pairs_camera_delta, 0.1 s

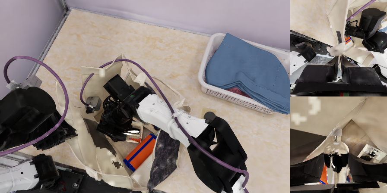R -103 118 793, -55 44 71, 13 -79 60, 72. L -183 88 554, 27 -4 96, 83 -49 -26, 7. Camera 801, 2 -45 -89

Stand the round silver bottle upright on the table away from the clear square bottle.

R: position x=+5 y=-29 z=-15 rotation rx=+1.4 ry=+4.0 rz=+8.9 grip=-41 | L: position x=+0 y=+0 z=+0 grip=-7
